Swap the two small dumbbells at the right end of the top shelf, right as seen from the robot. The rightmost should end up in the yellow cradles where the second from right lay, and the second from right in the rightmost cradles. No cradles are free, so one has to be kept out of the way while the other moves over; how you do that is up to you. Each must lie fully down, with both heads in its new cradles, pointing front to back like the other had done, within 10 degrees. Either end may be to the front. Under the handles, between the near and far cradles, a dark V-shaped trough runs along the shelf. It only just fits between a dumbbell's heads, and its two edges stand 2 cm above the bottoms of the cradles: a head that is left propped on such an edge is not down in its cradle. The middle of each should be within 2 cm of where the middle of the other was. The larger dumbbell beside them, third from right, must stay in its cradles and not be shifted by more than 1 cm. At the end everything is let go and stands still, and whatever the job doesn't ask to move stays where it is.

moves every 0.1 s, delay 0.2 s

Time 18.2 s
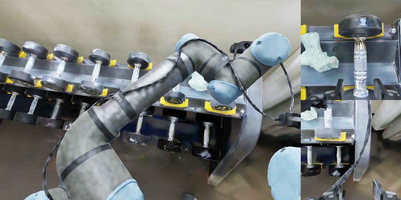C568 R582619273504598520598500481048 L561657328505597526598500480047

L453453489
L458458489
L471472493
L480481495
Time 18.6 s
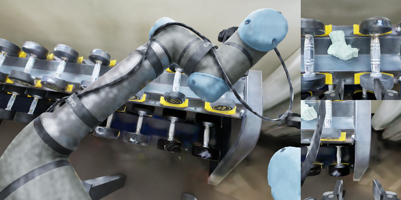C568 R582619273504598520598500481048 L544637323505596526598500480047

L492494498
L496498498
L500502499
L500502499
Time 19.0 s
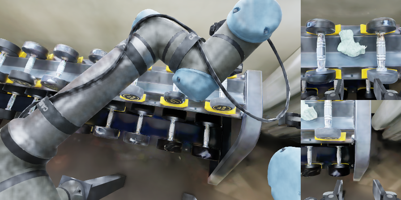C568 R582619273504598520598500481048 L538630322505596526598500480047

L500502499
L500502499
L500502499
L500502499
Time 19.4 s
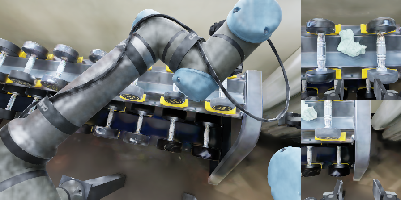C568 R582619273504598520598500481048 L538630322505597526598500480047

hold
hold
hold
hold
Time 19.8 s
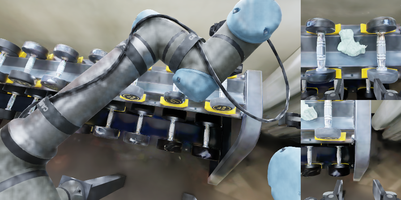C568 R582619273504598520598500481048 L538630321505597525598500480047

hold
hold
hold
hold
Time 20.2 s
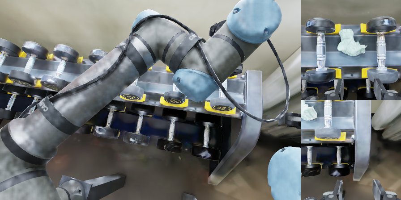C568 R582619273504598520598500481048 L538630321505597525598500480047

done
